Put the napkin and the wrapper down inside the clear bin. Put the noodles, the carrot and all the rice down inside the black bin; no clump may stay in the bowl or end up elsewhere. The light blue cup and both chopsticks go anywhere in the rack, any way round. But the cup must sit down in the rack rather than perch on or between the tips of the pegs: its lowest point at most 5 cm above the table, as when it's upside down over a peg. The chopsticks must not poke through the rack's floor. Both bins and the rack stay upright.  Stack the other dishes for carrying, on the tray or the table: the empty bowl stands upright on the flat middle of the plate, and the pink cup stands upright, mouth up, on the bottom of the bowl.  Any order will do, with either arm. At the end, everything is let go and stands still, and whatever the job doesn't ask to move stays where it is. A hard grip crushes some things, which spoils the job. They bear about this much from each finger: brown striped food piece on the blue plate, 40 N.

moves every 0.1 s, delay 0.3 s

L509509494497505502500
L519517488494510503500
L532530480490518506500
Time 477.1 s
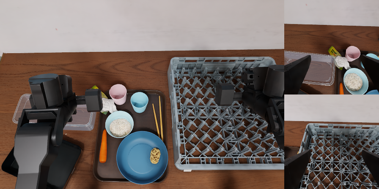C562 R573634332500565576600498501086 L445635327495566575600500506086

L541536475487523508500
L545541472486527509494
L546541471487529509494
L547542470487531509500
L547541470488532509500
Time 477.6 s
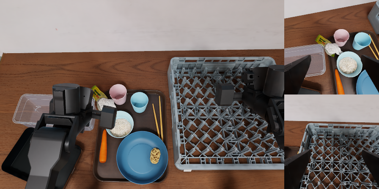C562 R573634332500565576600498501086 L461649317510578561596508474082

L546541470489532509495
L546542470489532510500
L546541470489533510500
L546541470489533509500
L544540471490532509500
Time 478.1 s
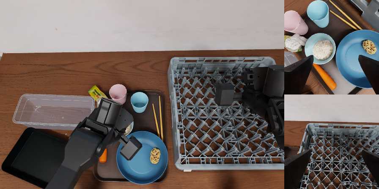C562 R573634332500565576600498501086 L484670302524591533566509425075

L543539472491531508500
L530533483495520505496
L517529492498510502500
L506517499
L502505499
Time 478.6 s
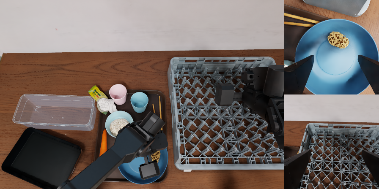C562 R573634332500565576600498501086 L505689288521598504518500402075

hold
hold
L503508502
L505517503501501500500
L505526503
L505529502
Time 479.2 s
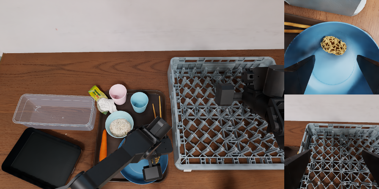C562 R573634332500565576600498501086 L506696288521598504517500401072

L504524501
L503518500
L502510500500501500495
L501504500500501500495
L500500500500500500491
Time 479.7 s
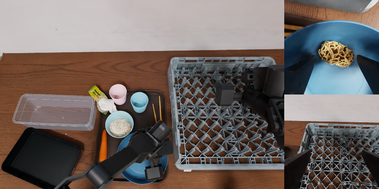C562 R573635332500565576600498501086 L508706289520598504516501401072

L500500500500500500491
L500500500500500500491
L500500500500501500491
L500500500500500500495
L500500500500500500492
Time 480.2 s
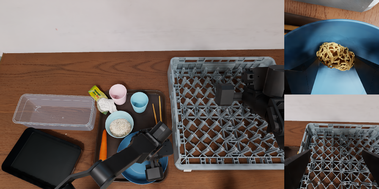C562 R573635332500565576600499501086 L508707289520598504516500401056

L500500500500500500495
L500500500500500500495
L500487500500500500506
L499475499
L500469500
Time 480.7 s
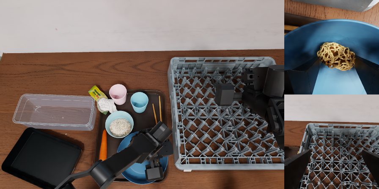C562 R573635332500565576600499501086 L508707289520598504516500401052

L498471499
L500483500
L500494500
hold
hold
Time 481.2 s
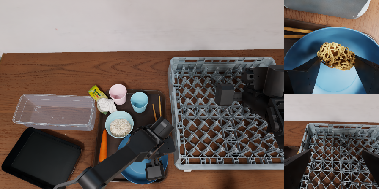C562 R573635332500565576600499501086 L508695289520598504516500401052

L495490499499497500500
L489480498499495500500
L469485498499484500500
L453495497498474500500
L439502495497464501500
L434502494497460501500
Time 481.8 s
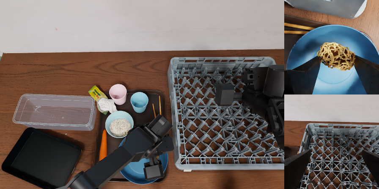C562 R573635332500565576600499501086 L503690288520598505524500403052

L435502494498457500500
L438502494498456499500
L442501494498456499500
L445501495498456499500
L448501495499457499500
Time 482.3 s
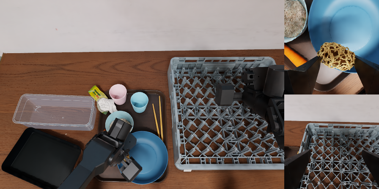C562 R573635332500565576600499501086 L472690285513598513581497442052

L449501495499457499500
L450500494499457499500
L451500495499456499500
L450500495500456499500
L450500494500456499500
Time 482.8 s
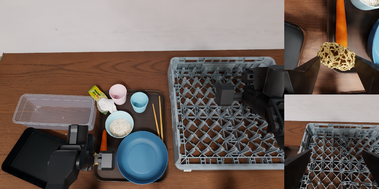C562 R573635332500565576600499501086 L447690283502598517599495514052

L452502495501460499500
L454505495501463499500
L468522498501475499500
L482538499500486500500
L494542500499496500500
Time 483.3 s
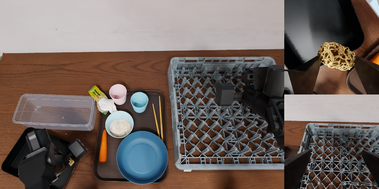C562 R573635332500565576600499501086 L423691280492599515564494576052

L497535500
L500519500500500500520
L501507500500500500520
L500501500500500500511
hold
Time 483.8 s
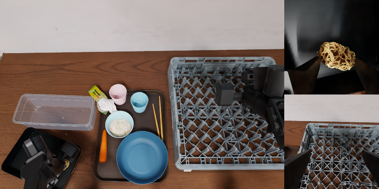C562 R573635332500565576600499501086 L418707280489598514555494583060

hold
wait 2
L501487500
L503475501500502500500
L519466507496513501495
L535466510491522501495
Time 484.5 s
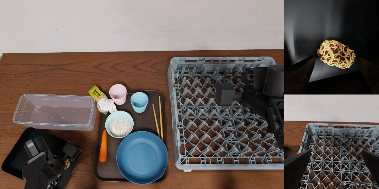C562 R573635332500565576600499501086 L418706280489598514555494583071

L547474518489532504491
L553485520488537506500
L559491522489539509490
L559490522490537510500
L552491520492531510491
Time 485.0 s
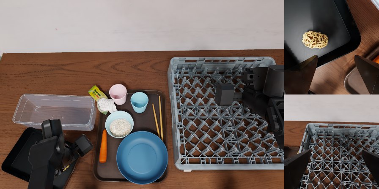C562 R573635332500565576600499501086 L436692287489599503584508553056

L544493517494526509500
L526505511496516506500
L513515507498508504500
L503513502499502502500
L501504501
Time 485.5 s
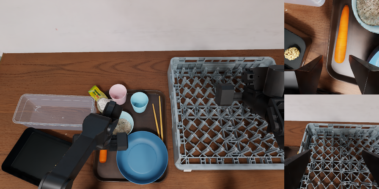C562 R573635332500565576600499501086 L459690295474597499597526505049

hold
hold
hold
hold
L496515498
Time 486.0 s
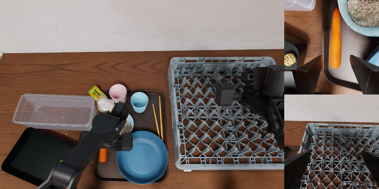C562 R573635332500565576600499501086 L459693296473596499596527503047

L492530495
L492534497
L494530500
L497518501500500500462
L499507501500500500462
L500501501500499500477
L500500501500500500486
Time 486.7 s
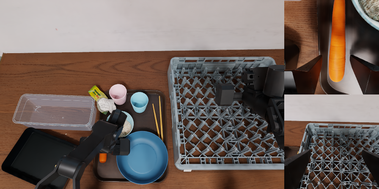C562 R573635332500565576600499501086 L456707295473596500596527503033

L500500500500500500487
L500500500500500500487
L500488499
L500475500
L500469499
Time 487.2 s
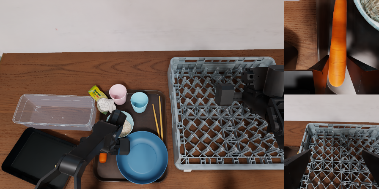C562 R573635332500565576600499501086 L456707295473596499596527503024

L500470500
L500482500
L500494501
hold
hold
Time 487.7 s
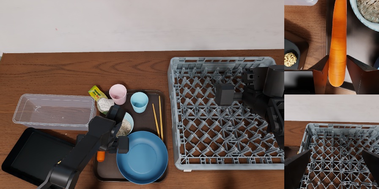C562 R573635332500565576600499501086 L456695294473596498596527503024

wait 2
L499484499
L498469498500499500490
L482455494500491497490
L467451489500484495490
L448466483501472493490
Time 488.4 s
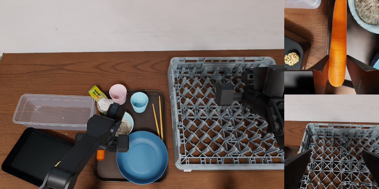C562 R573635332500565576600499501086 L456689295473596499596527503024

L437484479501465492490
L431496478503459492490
L430498478505459492490
L431500480507461493490
L430501480508463494490
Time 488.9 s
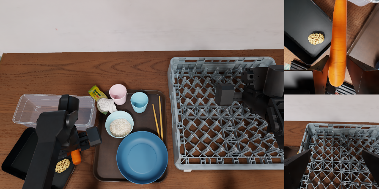C562 R573635332500565576600499501086 L430675287488599491585515550024

L441519483507471496490
L451536486506479498490
L474556494503490499490
L490565499501496499490
L500556501
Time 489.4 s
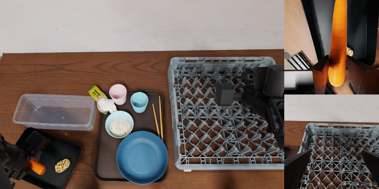C562 R573635332500565576600499501086 L399682277500600499544501590024

L499542501
L498521501500500501517
L501508499500500500517
L499501500500500500513
hold
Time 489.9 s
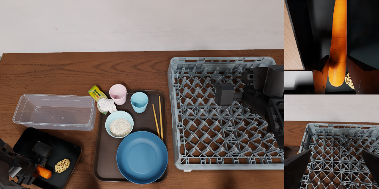C562 R573635332500565576600499501086 L397706276501600500541500591026

hold
hold
hold
L503486502501502501500
L506472503501503503500
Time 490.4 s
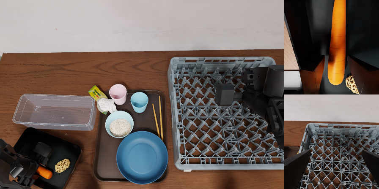C562 R573635332500565576600499501086 L397706276501600500541500591039

L525471516505511509500
L543477526508519513500
L555484534512525515500
L559487536515528515500
L561489537518528513495
L561487537520527510495
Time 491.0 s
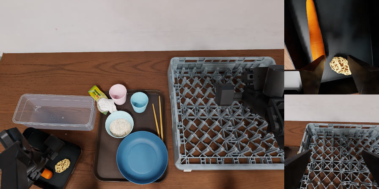C562 R573635332500565576600499501086 L412694285486598511562500579039

L561487537522524506494
L563487536522523504500
L559488534522519500500
L555488533521515498500
L537501526514509498500
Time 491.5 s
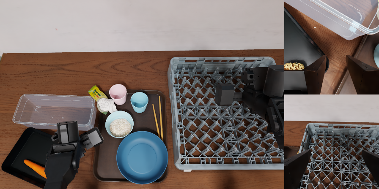C562 R573635332500565576600499501086 L445688306486582555592490538030

L522513520507505499500
L507512510
L503504502
L500501499
hold
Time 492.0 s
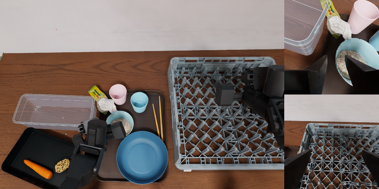C562 R573635332500565576600499501086 L458689317495571570596483524030

hold
L501513506
L502525513
L502528514
L501525512
L501516506500499500482
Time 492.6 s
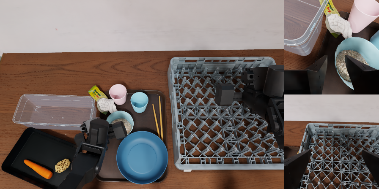C562 R573635332500565576600499501086 L458696319495571570596483524030

L501506502500499500482
L500502500500500500488
hold
hold
hold
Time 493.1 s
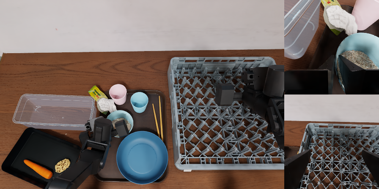C562 R573635332500565576600499501086 L458701322494571570595483525011

hold
hold
L500500500500500500494
L500500500500500500494
hold
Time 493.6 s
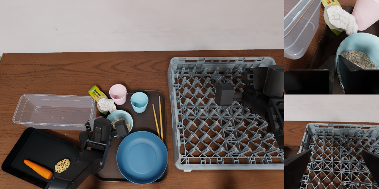C562 R573635332500565576600499501086 L458701322495571570595483524006

hold
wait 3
L497489494
L494478489
L495471491
L497468496
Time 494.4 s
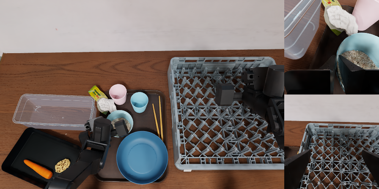C562 R573635332500565576600499501086 L458700321495571570595483524004

L499479500
L500492500
hold
hold
hold
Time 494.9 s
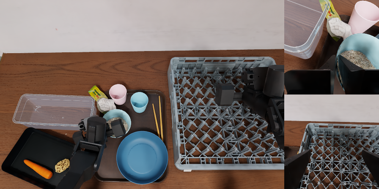C562 R573635332500565576600499501086 L457690318494571570596483525003

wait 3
L499485500
L498471499500499500497
L484461492500495499497
L471461485499491499497
L457475479500485499497
L450489475500482499497
L446499474499479498497
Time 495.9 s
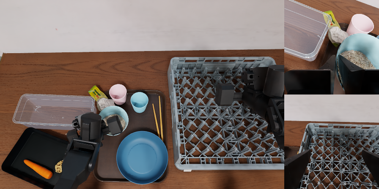C562 R573635332500565576600499501086 L451676316491572569594483531003

L447500474500478498497
L447500474500477498497
L447501474500476499497
L447500473501476499497
L447500473501476499497
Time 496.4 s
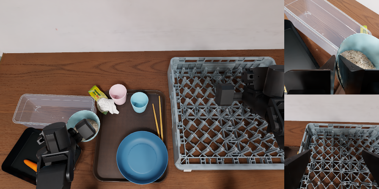C562 R573635332500565576600499501086 L425673303469572562576481561003

L446500473501476499497
L446499474501476499497
L449500475500481500497
L451502476498485502497
L455507478494493505497
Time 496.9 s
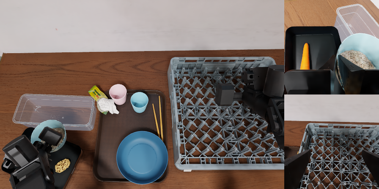C562 R573635332500565576600499501086 L398673289447572544543478587003

L459510481492499508497
L464513483488506510497
L468516485486510511497
L470515489482516513497
L472512494479520516497
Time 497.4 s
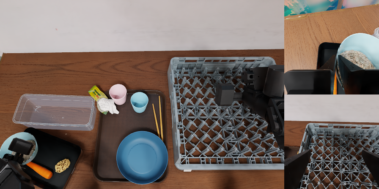C562 R573635332500565576600499501086 L377677278436570531535491593003

L479504503478522517497
L486498510478523517497
L493491516480523517497
L496489519482523517497
L500489520483521516497
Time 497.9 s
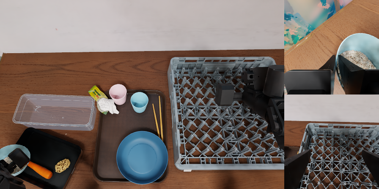C562 R573635332500565576600499501086 L365682277430564532563533571003

L503490520484520515497
L506493518485518515497
L507494517486517515497
L509495515487516514497
L510496515488515513497
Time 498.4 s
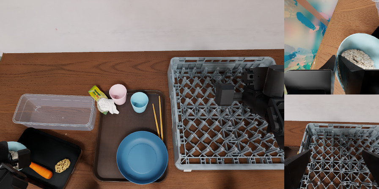C562 R573635332500565576600499501086 L365677286428556541569566530003

L511497514488515514497
L511498513488514514497
L512498511488514514497
L513499510489514514497
L515499510489514515497
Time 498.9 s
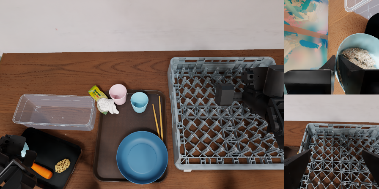C562 R573635332500565576600499501086 L370676293429549551555584496003

L516500510488513516497
L517501509489513516497
L517502507489513516497
L518503506488513517497
L519504506488513518497
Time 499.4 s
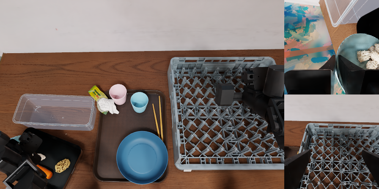C562 R573635332500565576600499501086 L377675299431542559528591468003

L519506503488513519497
L519507502487513521497
L518509502486512522497
L517510502487512523497
L513513502487511523497
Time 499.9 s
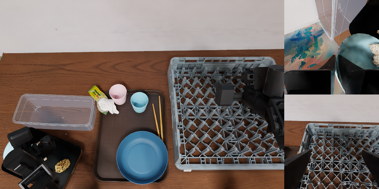C562 R573635332500565576600499501086 L386677301434534567489584447003

L509515502486510524497
L505514502488507522497
L503513502490506519497
L501507501494503510497
L500502501498501504497
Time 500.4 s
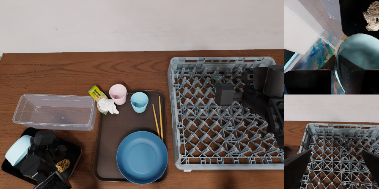C562 R573635332500565576600499501086 L392683302437525573448557436003

hold
hold
hold
hold
hold
